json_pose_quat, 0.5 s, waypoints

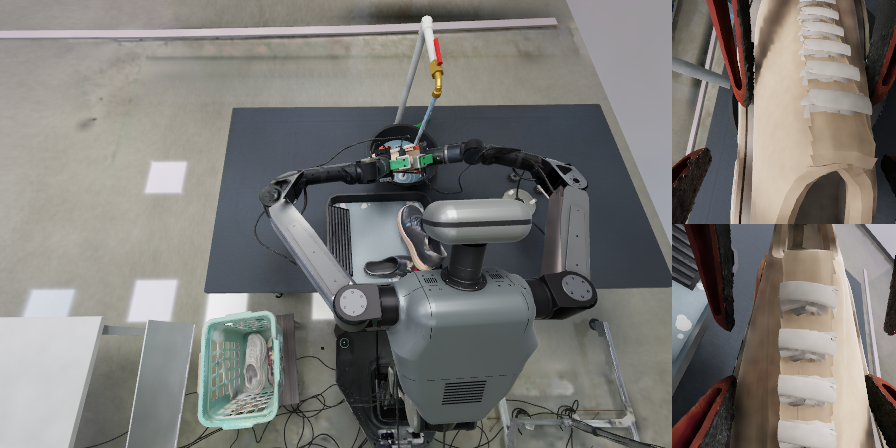R 520 5 236, 21 84 -49, 79 15 59, 63. L 514 59 242, 56 -49 -67, -81 -14 -57, 91. Camera -67 288 1166, 36 -2 -93, -6 -100 0
{"right": {"position": [0.520, 0.005, 0.236], "rotation": [0.145, -0.439, -0.745, -0.481], "gripper": 0.063}, "left": {"position": [0.514, 0.059, 0.242], "rotation": [0.033, -0.638, 0.655, -0.404], "gripper": 0.091}}

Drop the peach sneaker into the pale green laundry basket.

{"right": {"gripper": 0.022}, "left": {"position": [0.515, 0.056, 0.238], "rotation": [0.032, -0.637, 0.657, -0.403], "gripper": 0.035}}
